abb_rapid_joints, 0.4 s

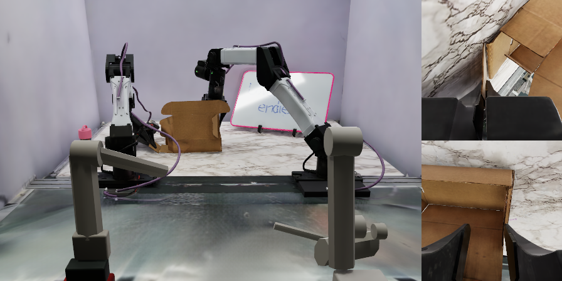R joints 42 139 136 -78 0 41, 337 32 105, 10 11 -99, 2 -99 -11, 44. L joints 9 138 95 -78 44 29, 318 257 18, -24 -74 -63, 1 -65 76, 1. Camera -1078 50 461, 96 -1 -29, -1 -100 0
T_ROB_R: MoveAbsJ [42.1,138.9,136.2,-78.4,0.1,41.3], vmax, fine, tool0;
T_ROB_R: g_MoveTo 43.8;
T_ROB_L: MoveAbsJ [9.2,137.8,95.3,-77.6,44.3,28.5], vmax, fine, tool0;
T_ROB_L: g_MoveTo 1.0;

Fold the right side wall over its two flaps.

T_ROB_R: MoveAbsJ [42.5,143.8,137.0,-74.9,-2.9,42.1], vmax, fine, tool0;
T_ROB_R: g_MoveTo 43.7;
T_ROB_L: g_MoveTo 0.0;
